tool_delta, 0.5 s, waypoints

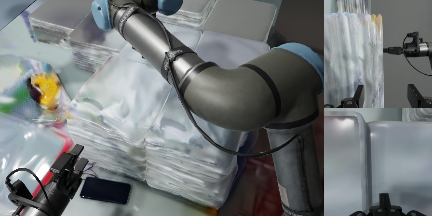R -56 719 842, -1 100 0, 37 0 93, 0. L -208 730 464, 37 -1 93, 0 -100 0, 62. Camera 971, 0 76 65, 100 0 0

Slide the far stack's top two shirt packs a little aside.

R500481520500500500501 L500491541500500500499
